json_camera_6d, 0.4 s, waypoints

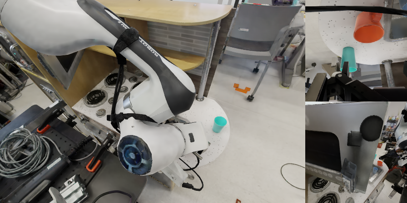R 143 112 542, 50 7 86, -74 -48 47, 87. Camera 602, -9 -65 -76
{"arm": {"position": [0.143, 0.112, 0.542], "rotation": [-0.450, 0.873, 0.189, -0.738, -0.483, 0.471], "gripper": 0.087}}

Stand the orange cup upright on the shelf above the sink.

{"arm": {"position": [0.163, 0.150, 0.601], "rotation": [-0.431, 0.881, 0.193, -0.739, -0.468, 0.485], "gripper": 0.087}}
